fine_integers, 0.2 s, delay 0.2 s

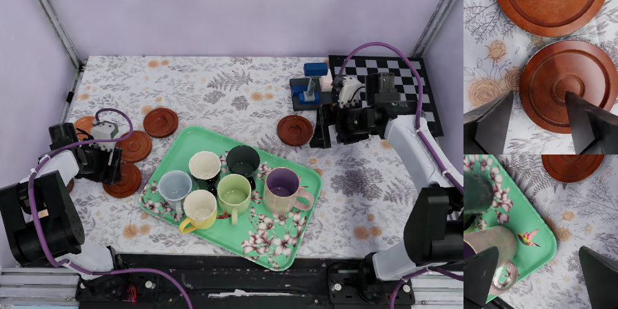R 337 -212 156, 43 50 -75, 41 -85 -33, 89. L 304 378 33, 52 -21 -83, -34 -94 2, 55. Camera -176 4 948, 51 3 -86, 1 -100 -2
33747,-21177,15604,-25423,-4250,-7520,8860,30395,37790,3325,28526,-4906,8619,5492

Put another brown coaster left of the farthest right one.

33752,-21165,15613,-25417,-4256,-7526,8860,30657,38021,2165,28540,-4960,8897,5564
